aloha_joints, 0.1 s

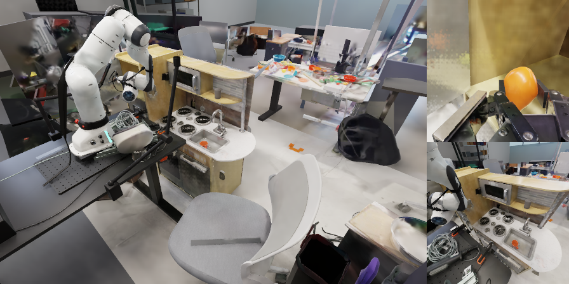R joints -12 46 39 -135 149 123 -26, 463 408 245, 58 79 -19, 82 -57 10, 45. Camera -317 -1081 903, 60 54 -60, 67 -74 1
[-0.209, 0.799, 0.677, -2.358, 2.609, 2.145, -0.446, 0.51]

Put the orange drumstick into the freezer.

[-0.184, 0.850, 0.661, -2.316, 2.656, 2.135, -0.516, 0.06]
